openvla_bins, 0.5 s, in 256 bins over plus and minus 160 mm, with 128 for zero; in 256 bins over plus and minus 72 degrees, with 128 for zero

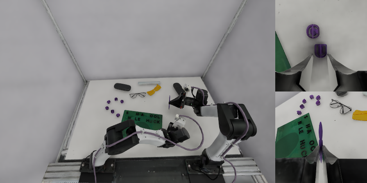R 232 74 834, -92 -20 34, 40 -46 80, 6. L 237 277 796, 42 -8 91, 85 38 -36, 31. Camera 825, -3 -65 -76

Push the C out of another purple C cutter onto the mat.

128 128 128 128 128 128 0 128 112 109 128 131 129 107
